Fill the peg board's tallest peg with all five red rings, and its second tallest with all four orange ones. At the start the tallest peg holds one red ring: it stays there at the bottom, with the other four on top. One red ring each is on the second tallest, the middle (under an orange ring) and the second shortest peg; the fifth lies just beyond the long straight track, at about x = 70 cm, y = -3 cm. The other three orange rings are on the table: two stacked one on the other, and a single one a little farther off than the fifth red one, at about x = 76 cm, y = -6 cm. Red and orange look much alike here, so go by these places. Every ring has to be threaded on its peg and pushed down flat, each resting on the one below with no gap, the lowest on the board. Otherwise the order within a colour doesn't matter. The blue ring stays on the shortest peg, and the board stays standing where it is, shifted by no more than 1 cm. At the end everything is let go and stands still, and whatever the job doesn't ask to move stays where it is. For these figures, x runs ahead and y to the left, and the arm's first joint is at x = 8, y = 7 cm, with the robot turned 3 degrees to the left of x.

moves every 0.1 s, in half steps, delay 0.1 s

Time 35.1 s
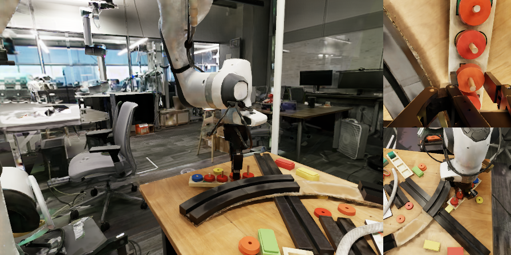C513 R531582408500600500508500600036e472443337

R500516502
R500512502
R500510502
R498506500
hold
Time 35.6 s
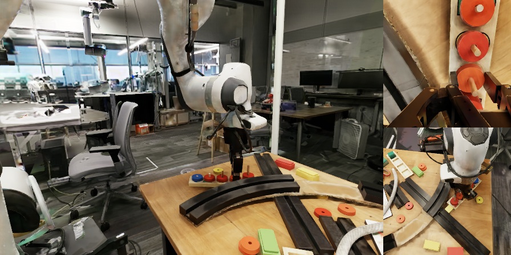C513 R531584408500600500508500600036e473444338

hold
R498502500500500500520
R498502500500500500520
R498500500500500500519
R498500500500500500511
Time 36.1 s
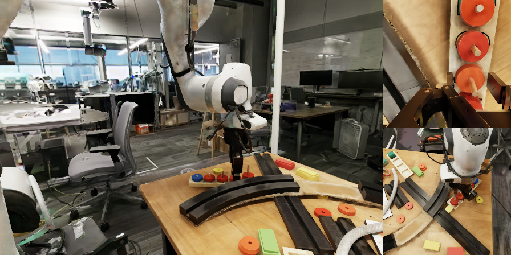C513 R531584408500600500508500600053e473444338

hold
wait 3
R496484498
R492470494
R472466497
R456464498
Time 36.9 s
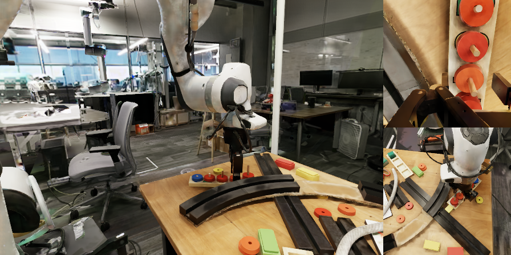C513 R531583409500600500508500600055e472443338

R448468495
R445480491
R449488486
R457494486
R463496486
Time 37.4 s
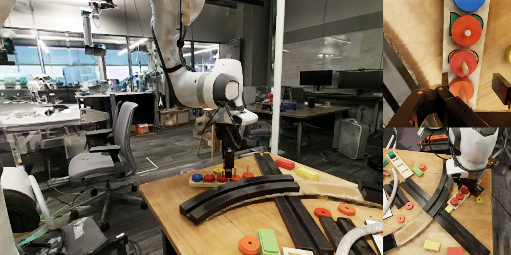C513 R524581411499600500507500600055e470441337

R475500487
R483504487
R489504487
R491506488
R494508490
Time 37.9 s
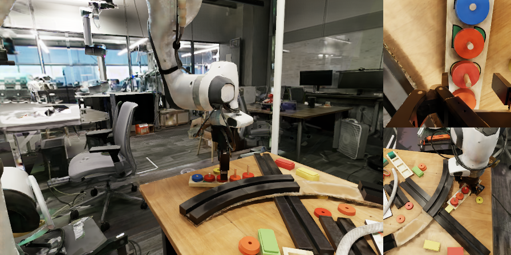C513 R521583410499600500507500600055e469441337

R494508490
R494506492
R494504492
R496502492
R496500494
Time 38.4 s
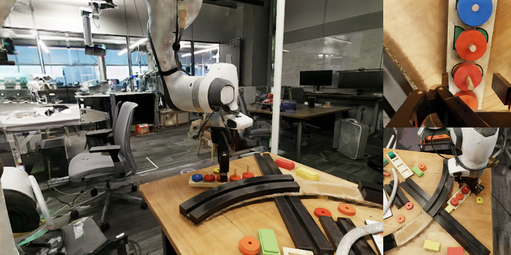C513 R521584410499600500507500600055e469441338

R496500494
R496498494
R498496496
R502496496
R504494496
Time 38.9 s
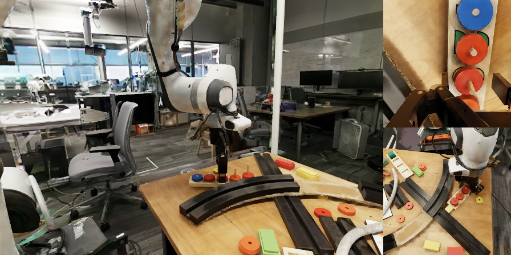C513 R520584410499600500509500600055e469441338

R504494496
R504494496
R502494496
R500496496
hold
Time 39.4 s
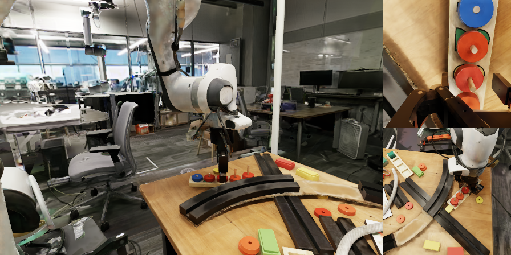C513 R521584409500600500508500600055e469441338

hold
hold
hold
hold
R500500500500500500469
R500500500500500500469
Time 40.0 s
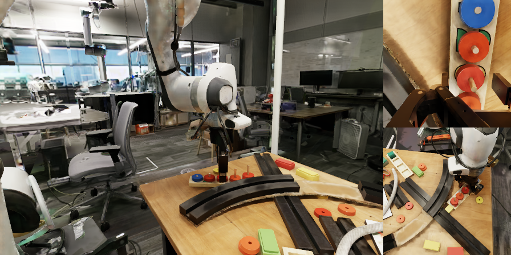C513 R520584409500600500508500600052e469441337

R500500500500500500472
R500500500500500500482
R500500500500500500490
R498500500500500500490
R498500500500500500490
R498498500
hold
hold
R500496500
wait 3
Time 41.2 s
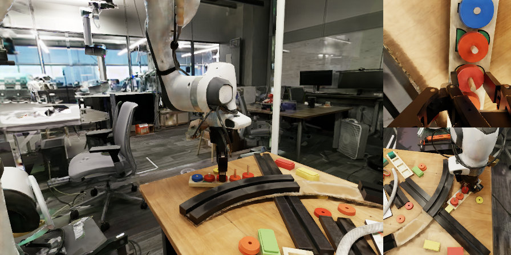C513 R520583409500600500508500600034e469441337

R500498500
hold
R500498500
hold
R500498498
R500496498
R500496498
R500494498
R500494498
R498492498
